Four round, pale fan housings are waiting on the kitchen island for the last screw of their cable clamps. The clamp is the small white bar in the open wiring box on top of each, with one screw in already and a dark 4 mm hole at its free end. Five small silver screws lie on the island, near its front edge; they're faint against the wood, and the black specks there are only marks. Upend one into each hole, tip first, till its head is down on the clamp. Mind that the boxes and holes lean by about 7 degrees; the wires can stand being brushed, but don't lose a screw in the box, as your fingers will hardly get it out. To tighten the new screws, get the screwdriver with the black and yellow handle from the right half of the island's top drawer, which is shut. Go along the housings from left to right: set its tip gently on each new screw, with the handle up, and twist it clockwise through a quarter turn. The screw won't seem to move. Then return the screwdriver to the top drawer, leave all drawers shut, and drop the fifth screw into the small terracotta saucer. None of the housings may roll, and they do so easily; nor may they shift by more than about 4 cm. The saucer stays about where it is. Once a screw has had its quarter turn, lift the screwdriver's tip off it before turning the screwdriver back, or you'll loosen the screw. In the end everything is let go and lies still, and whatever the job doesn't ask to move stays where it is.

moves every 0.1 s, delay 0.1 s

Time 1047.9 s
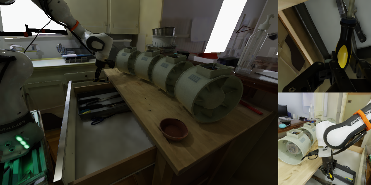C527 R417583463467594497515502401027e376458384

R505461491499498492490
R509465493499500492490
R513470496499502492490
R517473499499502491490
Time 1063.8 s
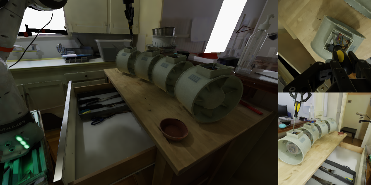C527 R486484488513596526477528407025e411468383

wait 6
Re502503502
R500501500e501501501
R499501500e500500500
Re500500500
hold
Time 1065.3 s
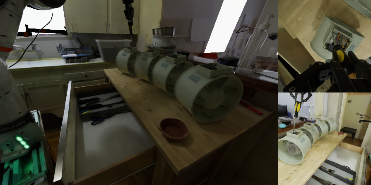C527 R485484488513596526477528407025e410467383

R500501500e501501501
Re501501501
Re500501501
Re501501501
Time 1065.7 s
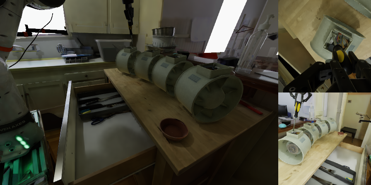C527 R485484488513596526477528407025e410467383

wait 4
R500501500500503501490e501502502
R500501500501510503490e501501501
R500501499502520506490e501501501
R500501499503529508490e501501501
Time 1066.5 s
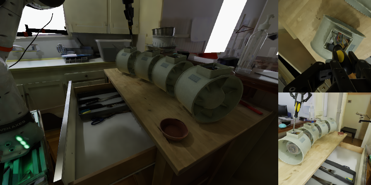C527 R485484488513596526473529408025e410466382

R499501498504534510490e500500500
R499501498504533509490e500500500
R499501498503526507490e500500500
R499501499502517505490e500500500
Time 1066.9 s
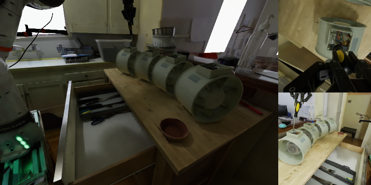C527 R485484488513596526448529420025e410466382

R500501499501510503490
R500501500500506502490
R500501500500504501490
hold
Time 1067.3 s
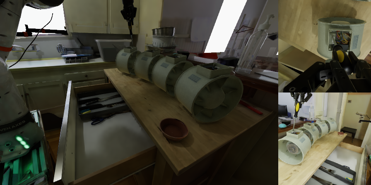C527 R485484487513596526437528427025e410466382

hold
hold
hold
hold
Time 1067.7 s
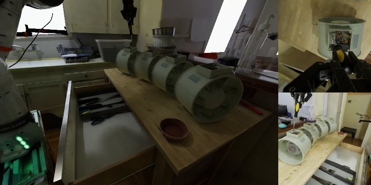C527 R485484487513596526436528429025e410466382

hold
R500501500500502501490e501501501
R500501499501510503490e501501501
R499501499502519506490e501501501
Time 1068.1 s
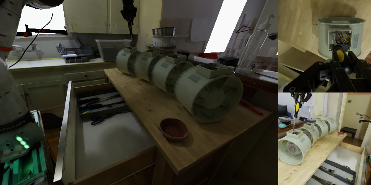C527 R485484487513596526434528430025e410466382

R499501499503527508490e500501501
R498501499503531509490e500500500
R497501499503530509490e500500500
R497501499502523507490e500500500
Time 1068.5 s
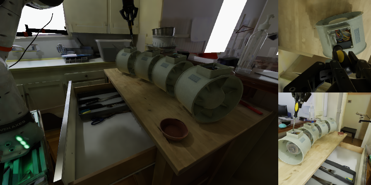C527 R485484487513596525416524452025e410466382

R498501499501514504490e500500500
R498500499501507502490
R498500499500503501490
hold
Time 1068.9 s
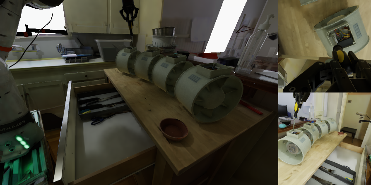C527 R485485487512596525408521466025e410466382

R498499499
R498499499
R499499499
R499499499
R499499499
hold
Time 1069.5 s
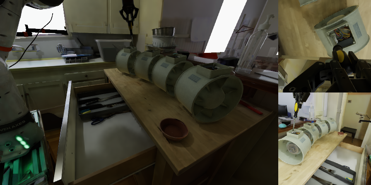C527 R485485487512596525408521467025e410466382

hold
R500499498
R501499498
R501499498
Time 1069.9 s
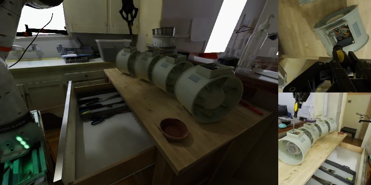C527 R484485487512596525408521466025e409466382

R501500498
hold
hold
hold
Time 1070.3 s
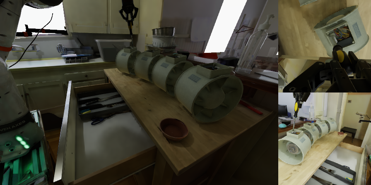C527 R484484487513596525408521466025e409466382

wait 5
R500498500e500501501
R498495499e499499499
R498494499e498498499
R498494499e498498499
R499495500e499499499
R500497501
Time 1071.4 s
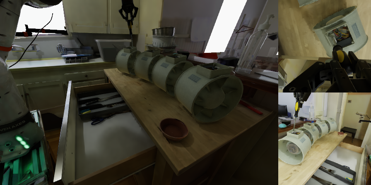C527 R484484486512596525408520466025e409465382

R501498502e499500500
R501498502
R501498502e500500500
R501498502e500500500
R501498502e500500500
R501499502
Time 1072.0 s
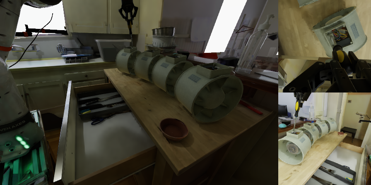C527 R483483486512596525408520466025e409465381

R501500503
R501501503
R501501503
R501502503
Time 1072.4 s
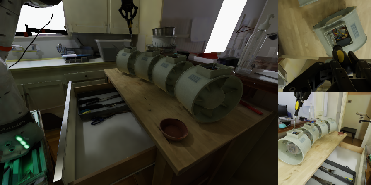C527 R483483486512596525408521466025e409465382

R501501502e499499499
hold
Re498497498
Re497496497
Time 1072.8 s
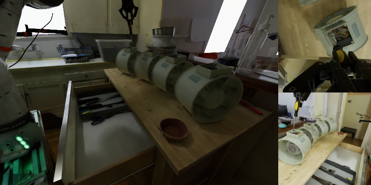C527 R484483487512596525408521466025e410466382

Re497496497
Re497496497
Re497496497
Re497496497
R500502500e498498498
R501506501e500501501
R501507501499500501490e502502502
R501507501e501502502
R501505501
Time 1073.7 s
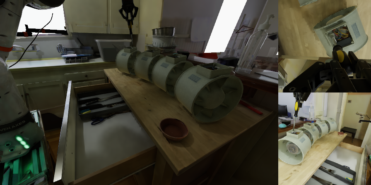C527 R484484487512596524408520466025e410466383

R501502501
hold
hold
hold
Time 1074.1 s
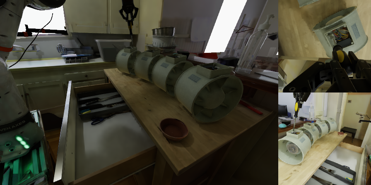C527 R484484487512596524408520466025e410467383

hold
hold
hold
hold
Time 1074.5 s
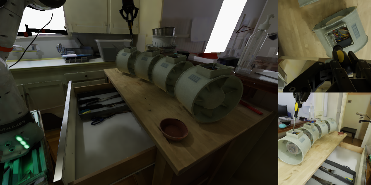C527 R484484487512596524408520466025e410467383

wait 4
R499501500500502501490e499499499
R499501500501510503490e499499499
R498501501502520505490e499499500
R498501501503528507490e499499500
R498501501503533508490e499500500
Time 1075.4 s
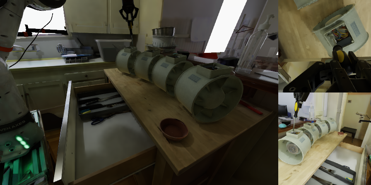C527 R484485487512596524404517477025e410467383

R498501500503532508490e500500500
R499501500502525506490e500500500
R500501499501515504490e500499500
R501500499501508502490
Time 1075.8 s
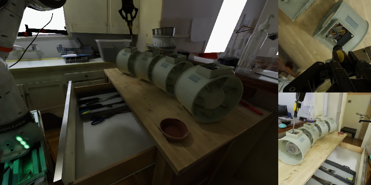C527 R483485487511597524401510505025e410467384

R502498500501504500490
R502495499501503499490
R502493499
R502493499
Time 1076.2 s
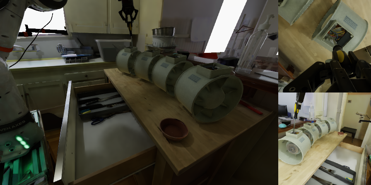C527 R483486487510597523401508510025e410468384

R501494499
R501496499
R501498499
hold
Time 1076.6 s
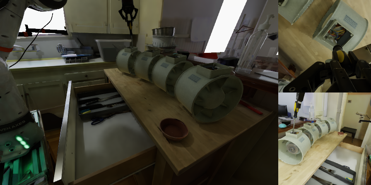C527 R483485487511597524401508511025e410468384

hold
hold
hold
hold
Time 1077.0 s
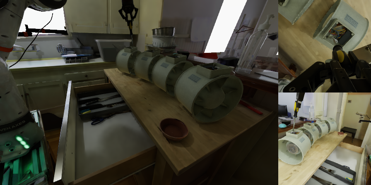C527 R483485487511596524401509511025e410468384

hold
hold
hold
R499502499500503501490e499498498
R498501499501510503490e499499499
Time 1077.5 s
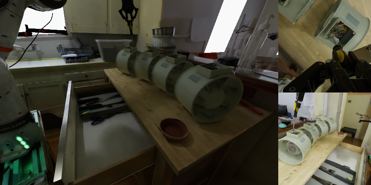C527 R484485487512596524401509511025e410468384

R497500500502519506490e499499499
R497499501503527507490e499500500
R496499501504531508490e499500501
R496499501504530508490e500500501
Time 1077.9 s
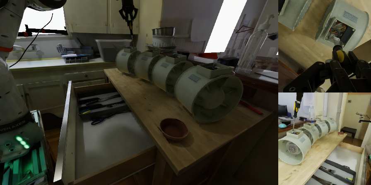C527 R483485488512596524405504531025e410467384

R497499501503523506490e500500501
R498499500502514504490e500501501
R499499500501507502490
R499499500500503501490
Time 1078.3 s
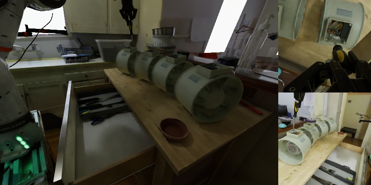C527 R483485488512596524414498551025e410467384

R499500500
hold
hold
hold
